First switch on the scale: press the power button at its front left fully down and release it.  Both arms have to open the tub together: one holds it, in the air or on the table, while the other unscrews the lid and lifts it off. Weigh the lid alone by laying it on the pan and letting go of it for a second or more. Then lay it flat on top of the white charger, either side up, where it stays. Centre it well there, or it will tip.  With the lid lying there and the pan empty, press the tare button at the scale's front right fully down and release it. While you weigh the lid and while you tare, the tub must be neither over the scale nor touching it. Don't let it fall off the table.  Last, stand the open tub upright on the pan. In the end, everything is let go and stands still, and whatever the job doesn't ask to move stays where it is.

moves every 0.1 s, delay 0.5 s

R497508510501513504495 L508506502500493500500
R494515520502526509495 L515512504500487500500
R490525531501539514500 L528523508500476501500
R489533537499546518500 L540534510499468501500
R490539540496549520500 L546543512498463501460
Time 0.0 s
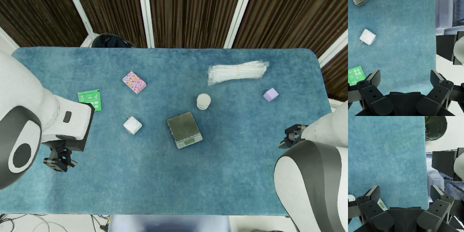C567 R566640276499600497489497401085e552554160 L438641288501600497490497401085e428555173

R490540542494550521500 L547547513497461500460
R490539542491550521500 L545548515497460500460
R490536543490550522500 L544547515497459500460
R490534545487549523500 L543546516498459500460
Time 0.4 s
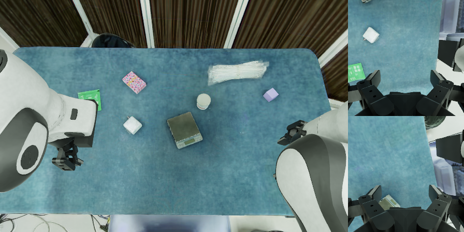C567 R564642281491600502465499406080e552553164 L442642290501600499504499400085e429554174

R490533546486548523500 L545545515498459499460
R491533546483546524500 L546544516498459499466
R491534547482546525500 L547543517498459498481
R491535547480544525500 L548542518497459498495
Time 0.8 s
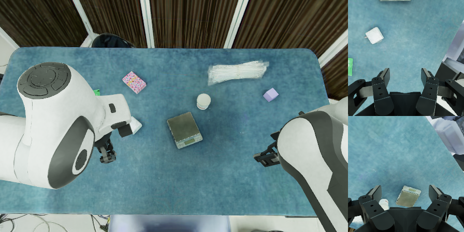C567 R560652291473596508426485434080e553548178 L456653293500600500541500409050e433551181

R491536547478543526500 L550543518497458497500
R491536547476541526500 L550544518497459497500
R490535547474540528500 L549545518497459498500
R489534547472538529500 L547546518497460499499
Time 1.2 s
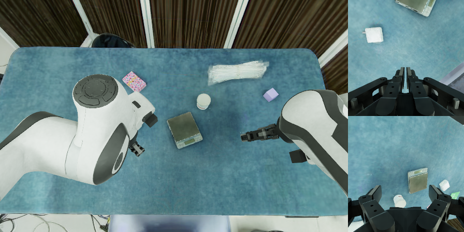C567 R556660303456589513411459478080e556547194 L468664296498600501574502432003e439548193

R489534548471537530500 L547547519498460498499
R490534548470535530500 L544548518498462498499
R490535547469533531500 L542548516497463497499
R490536546467531531500 L536545513497468497499
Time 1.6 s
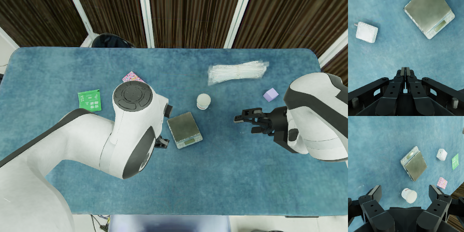C567 R553669314441579519426438525080e560549212 L482675300499600502595501468001e442547208

R490536546466529532500 L532542511497472498499
R489537545465527533500 L525538509498482499499
R488537545464526533500 L520534507498490500499
R486539542463523533500 L515529506499495500499
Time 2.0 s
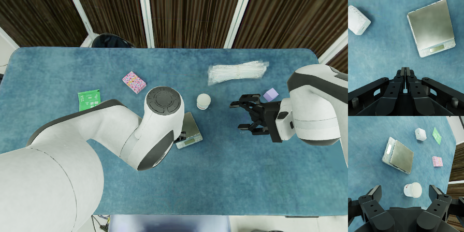C567 R549678326428566523462435566080e564555230 L493686304498600503600501508001e443550227

R485540540463521533500 L511526505
R486537534473515526500 L507523504
R488534528483510518500 L505521503
R490526521492505510500 L504519502
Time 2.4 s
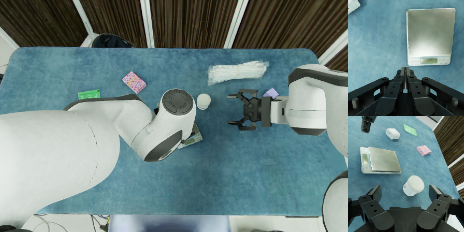C567 R546687336418551526502457590080e569566246 L501696306500600501594500534001e443555242

R492518516496503506500 L504518502
R493510513498503505500 L505516502
R495506510499503504500 L505515502
R497504508499502503500 L505513502
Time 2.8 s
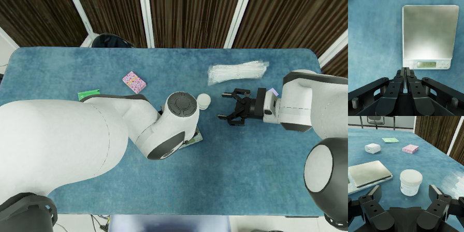C567 R542698345411536528528493596080e573580258 L504701307500600500593500536001e445558248

R498503507499502503500 L505511502
R498502507499502503500 L505510502
R498502506499502503500 L504509502
R498502506499502503500 L504508501
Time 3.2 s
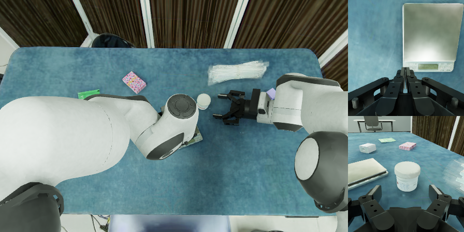C567 R540705348410533528530499596080e575587263 L503704307500600500593500536001e445559250

R498502505499502503500 L503506500
R498502505499502503500 L502503500
R499502503
R500501502
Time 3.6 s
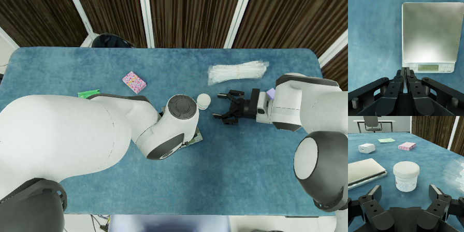C567 R540705349410533529530499595080e575588263 L504705307500600500593500537001e446560251

L499498501
R501498500 L498498500
R501497500 L498498500
R500498500 L498498499
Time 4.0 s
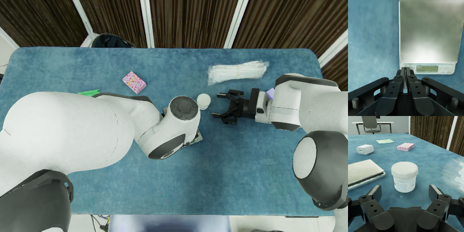C567 R539706350410532530531500595080e575589263 L505708307500600499593500537001e446562253

L499498499
L499498499
L499498499
L499498499
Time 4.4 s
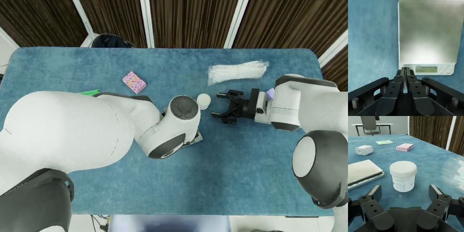C567 R539706350410530530532501595080e575590264 L505708308500600500593500537001e446562254

L499498499
L499498499
L499498499
L499498499
L499498499
L499498499
L499498499
L498499499
L498499498
L498500498
L498500498
hold
R500500498 L498499498
R500500498 L497498498
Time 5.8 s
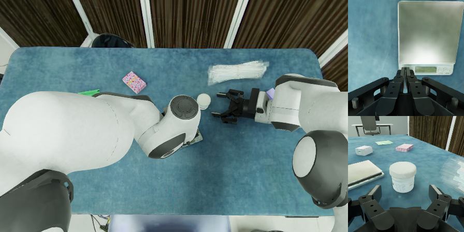C567 R539706350410530530532500595080e575590264 L505707308500600500593500537002e446562253

R500501498 L497498499
L498498499
hold
hold
hold
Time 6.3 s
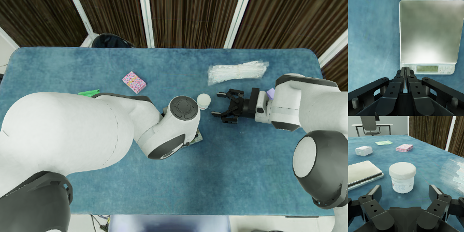C567 R539706350410530530532500595080e575590264 L505707307500600500593500537002e446561253

hold
hold
L500503501
L500506501
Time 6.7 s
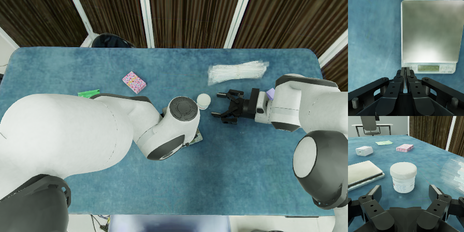C567 R539706350410530530532501595080e575590264 L504706307499600500593501537002e446561252

L500507501
L500510501
L501513501
L502513501
L504512501
L506511501
L506510502
L507510502
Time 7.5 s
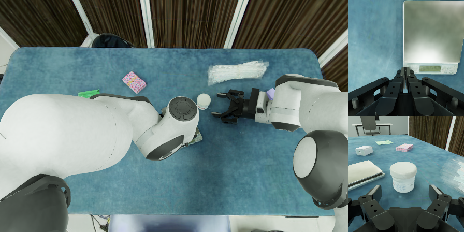C567 R539706350410530530532501595080e575589264 L503707307499600500593501537002e446561252

L506510502
L505508502
L504507502
L504507502
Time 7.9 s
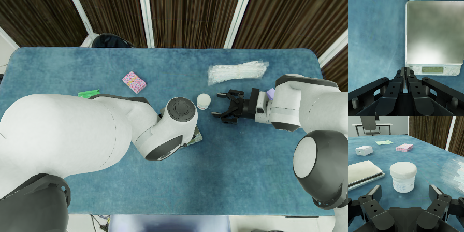C567 R539706350410530530532501595080e575589264 L502707307499600500593501537002e446561252

R491502501 L505494501
R483504503 L505482500
R477506505 L506469502499511499540
R475506506 L505457504499522499540
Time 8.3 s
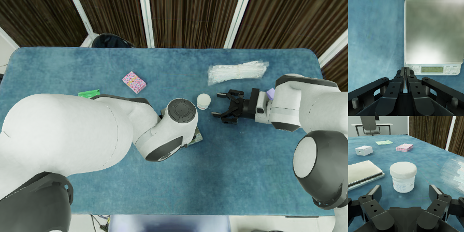C567 R539706350410530530532501595080e575589264 L503708307499600500593501537002e447561253

R477505508 L506452515499536500540
R482505508 L507451526499544501540
R487505508 L512461536499550501540
R490505508 L518472541498552501535
R494505507 L523483543497553500522
R496504507 L527494544496554500509
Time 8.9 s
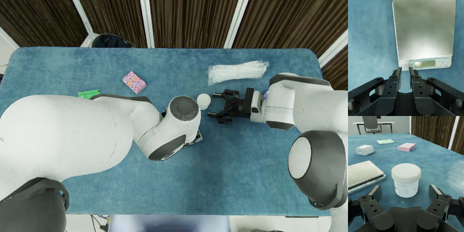C567 R534707350410532528530500595080e573589264 L506704307501600501597499525020e446560251

R497505506 L529501547496555500500
R497505506 L530505549496555500500
R497504506 L530505551496555500500
R497504506 L530503551496555500500
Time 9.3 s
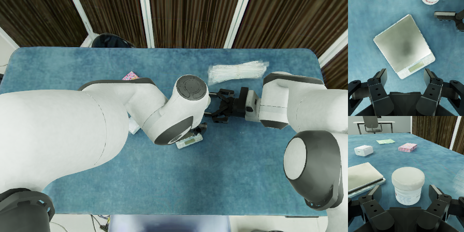C567 R530707351410532528530500595080e571589265 L509692317499600503597501476068e444559250

R498505505 L530503551497555500500
R499504504 L530503551497554500500
R500503504 L528506545497542499500
R501501504 L526509539497529499500
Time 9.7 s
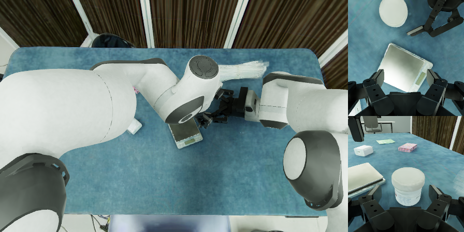C567 R530707351410532528530500595080e571590265 L516691329499600503570503428073e445565259

R502499504 L521512529497517499500
R502498503e496501501 L516513521498510500500
R501498501e496500501 L510511514498506500500
R501499500 L505508510499504501500
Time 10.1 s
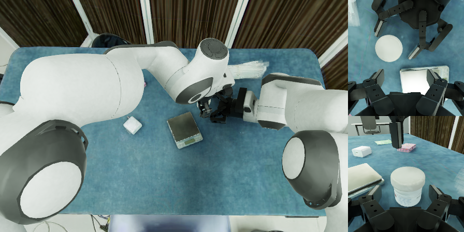C567 R529708351410531530532502595080e571590265 L523693343499600502523502403073e446576270

R500500498 L502504508499503501500
R499500498 L501501507499503501500
R499500498 L501497507500503500500
R498500498 L502494506500503500500
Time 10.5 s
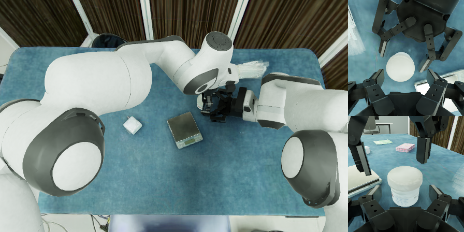C567 R529708353410531530532501595080e571591266 L528699350501600501506501400073e448585276

L502493506500503500500
L502493506500503500500
L502493506500503500500
L502493506500503500500
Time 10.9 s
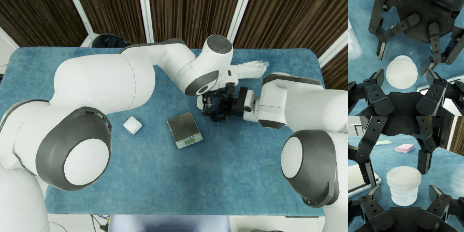C567 R530708353410530531532500595080e571591266 L529702351500600500506500400073e450589278

L502493505
L501495503
L501498501
hold
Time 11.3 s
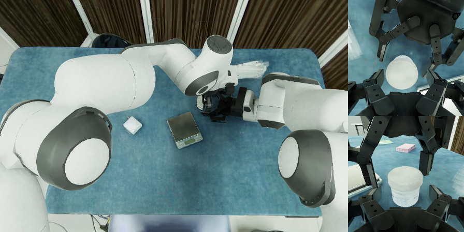C567 R529708352410531530531500595080e570591266 L529703351500600500506500400073e450589278

L501501498
L501501498
L501500498
hold
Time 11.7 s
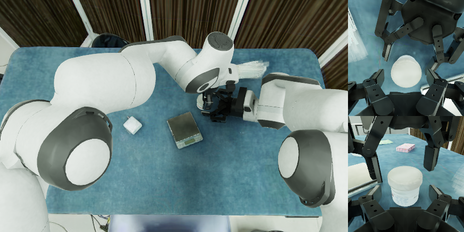C567 R529708352410531530532500595080e570591266 L529701353500600501503501400073e450589278

hold
hold
hold
hold
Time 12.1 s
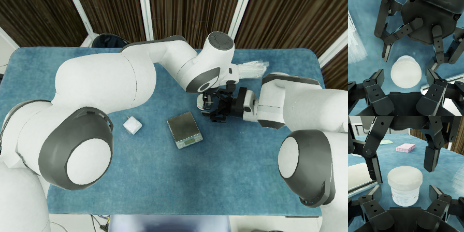C567 R529708352410531530532500595080e570591266 L529701353499600500503500400073e450589278

hold
R500499500500500500460
R500499500500500500460 L500500499
R500499500500500500460 L500500499499500500460
R500499500500500500460 L500500499500500500460
R500499500500500500460 L501500499500500500460
R500499500500500500460 L501500499500500500460
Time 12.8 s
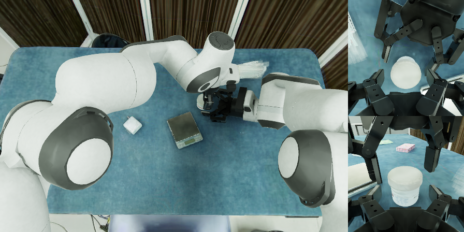C567 R529708352410531530532500595079e570591266 L529701353500600500503500400073e450589278

R500499500500500500460 L500500500500500500460
L500500500500500500460
L500500500500492500460
L500500500500484500490
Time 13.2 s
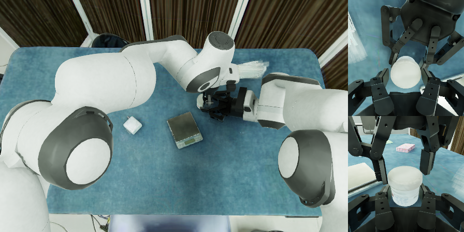C567 R529708352410531530532500595045e570591266 L529701353500600500503500400058e450589278

L500500500500469500490
L501500500500458500490
L501500500500449500490
L501500499501444501490
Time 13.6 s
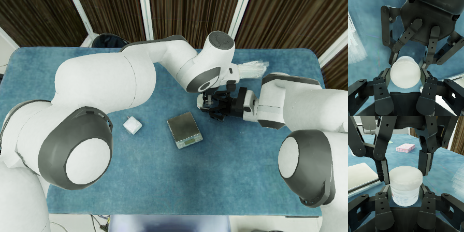C567 R529708352410531530532500595045e570591266 L529701353500600500503500400051e450589278

L501500499501441501490
L501500499502440501490
L501500499502440501490
L501500498502440500490
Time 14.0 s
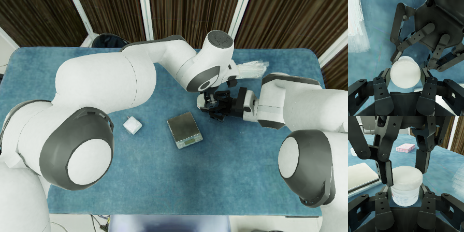C567 R529708352410531530532500595045e570591266 L529701353500600499530499405051e451589278

L501500498502440500490
L500500498502439500490
L500500497502445500490
L500500497502451500490
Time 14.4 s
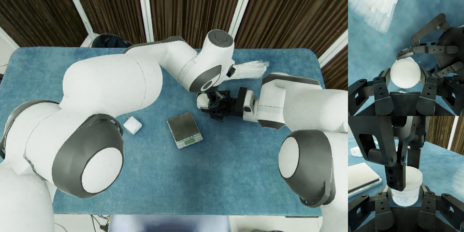C567 R529708352410531530532500595045e570591266 L529701353500600498572499431051e454588276

L501498497502467500490
L501495497502480499490
L501492497502489499490
R498499499 L501490497501493499490
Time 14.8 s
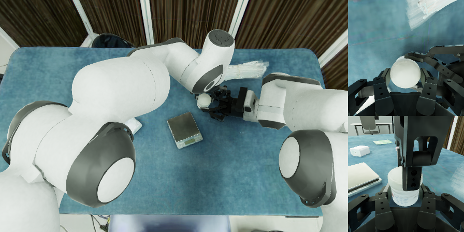C567 R530708353410531530532500595045e570591266 L529701353499600498600500490051e459586273

R498499499 L501487497502495499490
L501485497502495499490
R499500499 L501485496502496499490
R499501498 L501486496501496499490
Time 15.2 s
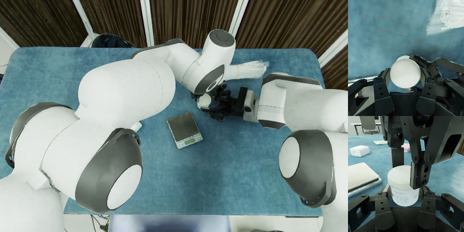C567 R530708353410531530532500595045e570591266 L529701353499600498598501521051e461586272

R499503497 L502487495501496499490
R500504497 L502488495501496499490
R500504498 L502489495501496499490
R500504498 L502489496501496499490
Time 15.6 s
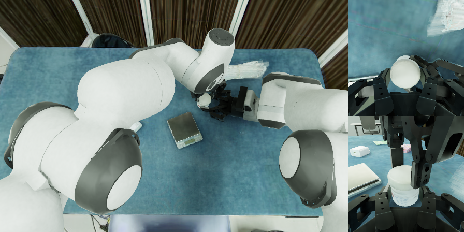C567 R530707353410531530532500595045e570591266 L529700354499600499597501522051e461585271

R500503498 L502489496502496499490
R500503499 L502489497502497500490
R500502500 L503492497
R501502501 L502496498
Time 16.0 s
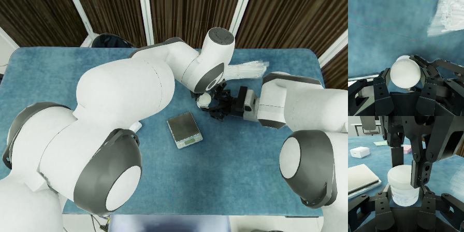C567 R529707353410530530532500595045e570591266 L529699354499600498597501523051e461585271

R503502502 L497502499
R505502502 L493505501
R505502502 L493506503
R505502502 L495504503
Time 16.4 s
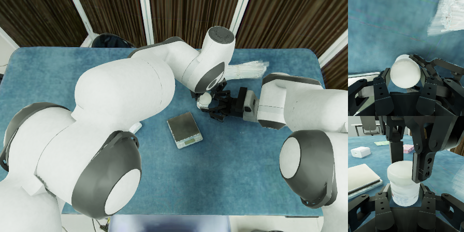C567 R529707352409530530532501595045e570591266 L530697353500600499597500525051e461583270

R504502502 L499501502
R503502502 L502500501
R501501502 L502500501
R500501502 L502500501
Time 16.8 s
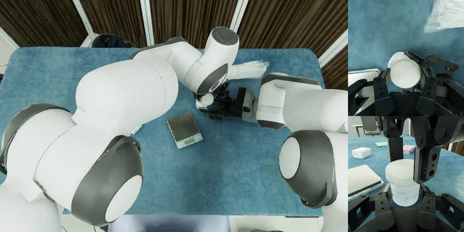C567 R528707352409530530531501595045e570591266 L530696352500600500597500526051e462582268

R499501502 L502500501
L502500501
R499502501 L502500501
R499502500 L501501502
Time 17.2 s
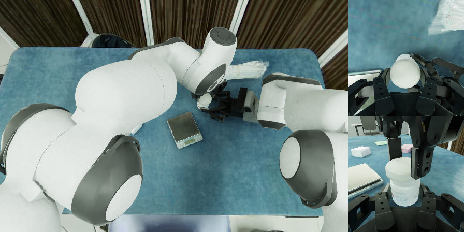C567 R529708352410530530532501595045e570591266 L529696352499600500596501527051e462582269

R499502500 L500501502
R499502500 L500501502
L500501502
L501501502
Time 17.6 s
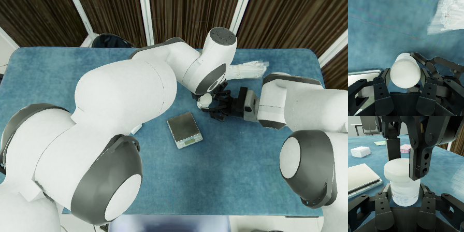C567 R530707352410530530532500595045e570591266 L529696352499600500596501527051e462582269

L501501501
L501501501
L501502501
L501502501
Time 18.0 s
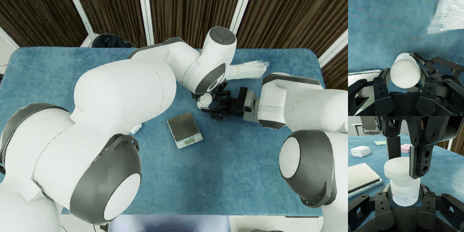C567 R530708352410530530532500595045e570591266 L529696352500600500596500526051e462582269

L501502501
hold
L493493492
L486485484500499500490
L470485465500496500490
L454486446500494500490
L446490436500492500490
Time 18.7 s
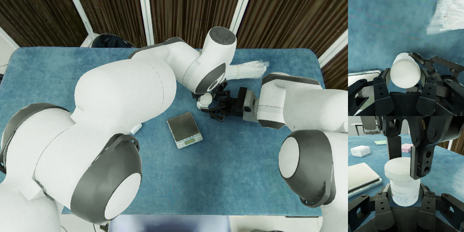C567 R529708352410531530531500595045e570591266 L530696353500600500597500526051e462582269

L443494431500490500490
L450500437500490500490
L458505446500490500490
L468509458501492500490
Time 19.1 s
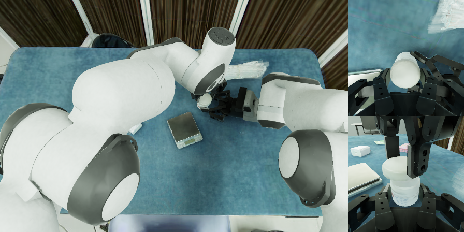C567 R529708352410531530531500595045e570591266 L528696351500600500597500526051e460580268

L475512469501492500490
L482512478501493500490
L485511485501494500490
L488509489501495500490
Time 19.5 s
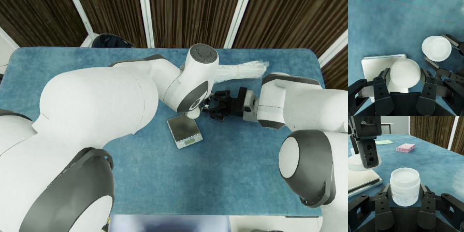C567 R529708352410531530531500595045e570591266 L516697337500600499595500530051e455570260

L491509492501495500490
L492509493501495500490
L493509494501496500490
L494508494501496500490
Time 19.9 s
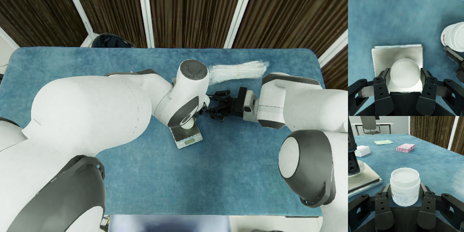C567 R529708352410531530531500595045e570591266 L511702330500600499594500533051e453567258

L494505494501496500490
L494503494501496501490
L494502494501496501490
L494502495501496501490
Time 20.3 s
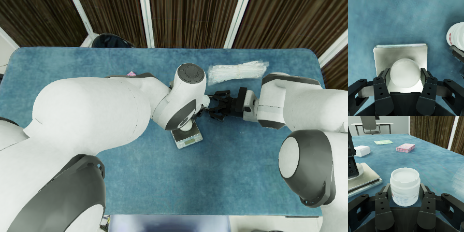C567 R529708352410531530531500595045e570591266 L510704329500600499594500533051e453567258

L495501495501497501490
L496499495501498500527
L497498496501498500527
L497498496500499500527
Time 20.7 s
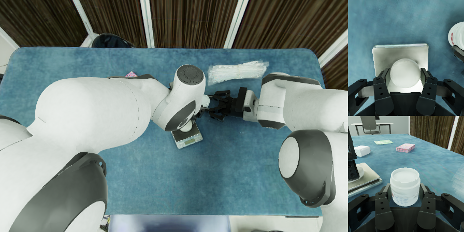C567 R529708352410531530531500595045e570591266 L510705329501600499594500534051e454568259

L497498496500499500523
L499496499500500500510
L500494501
L501494501
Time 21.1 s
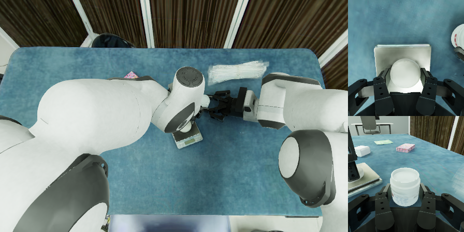C567 R529708352410531530531500595045e570591266 L509706328500600500593500536053e454568258

L500496500
hold
hold
L500502499
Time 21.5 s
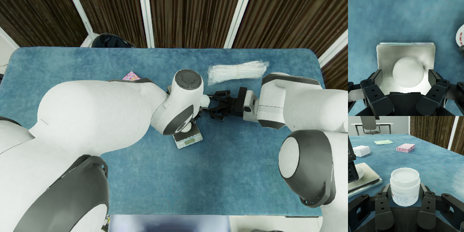C567 R529708352410531530531500595045e570591266 L508707327500600500593500537078e454567258

hold
hold
hold
hold
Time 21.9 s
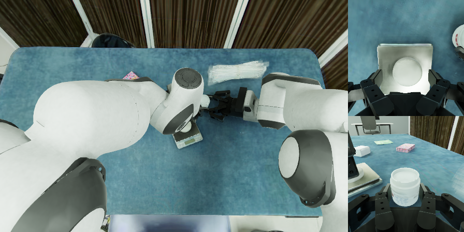C567 R529708352410531530531500595045e570591266 L508705327500600501593499537078e454566257

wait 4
L503501503500501500460
L504502505500501500460
L504502505500501500460
L504503505500501500460
L503503505500500500460
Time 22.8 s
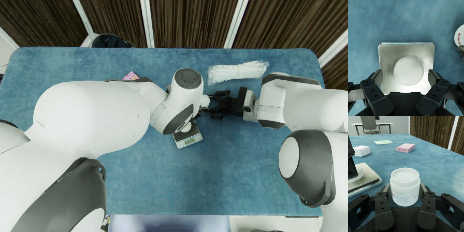C567 R529708352410531530531500595045e570591266 L508705327500600500593500537078e454566257

L503504504500500500460
L500490504500500500460
L498475504
L473466504
